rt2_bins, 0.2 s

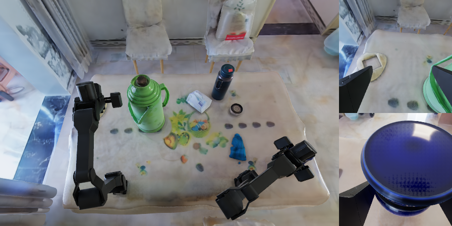R 104 -529 141, 25 -72 -65, -95 -32 -1, 70. L 352 354 286, 75 13 -65, 14 -99 -3, 86. Camera -105 45 976, 47 1 -88, -1 -100 -1

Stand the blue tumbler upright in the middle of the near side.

0 128 128 138 128 128 128 70 128 128 128 128 128 128 0
